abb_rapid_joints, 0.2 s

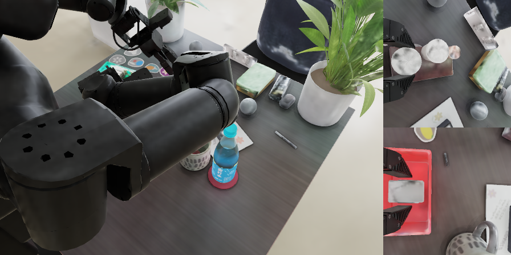R joints -79 -2 119 -116 -155 -50 -74, 257 75 40, 17 -4 -99, -24 -97 0, 53. L joints 110 124 95 -94 72 40 -3, 549 180 70, 43 -38 -82, -67 -74 0, 49. Camera -5 -427 790, 44 42 -79, 70 -72 0
T_ROB_R: MoveAbsJ [-78.9,-2.4,119.3,-116.1,-155.2,-49.8,-73.6], vmax, fine, tool0;
T_ROB_R: g_MoveTo 53.1;
T_ROB_L: MoveAbsJ [110.4,123.8,95.3,-93.9,72.2,40.0,-3.2], vmax, fine, tool0;
T_ROB_L: g_MoveTo 48.6;

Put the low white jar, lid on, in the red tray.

T_ROB_R: MoveAbsJ [-81.6,-3.2,116.9,-119.6,-155.9,-50.7,-76.6], vmax, fine, tool0;
T_ROB_R: g_MoveTo 54.0;
T_ROB_L: g_MoveTo 5.0;
